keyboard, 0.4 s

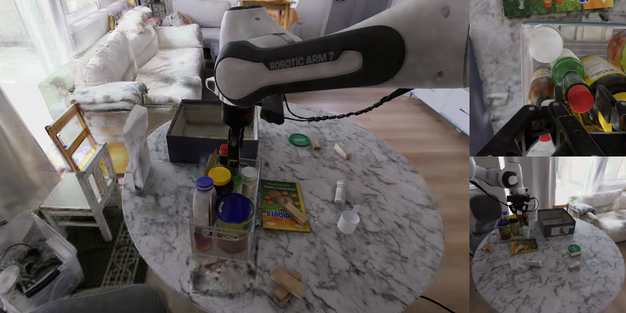R 20 420 515, 0 100 -1, -12 -1 -99, 40. Camera 595, 3 63 78, 100 -5 0

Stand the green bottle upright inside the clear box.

> r10
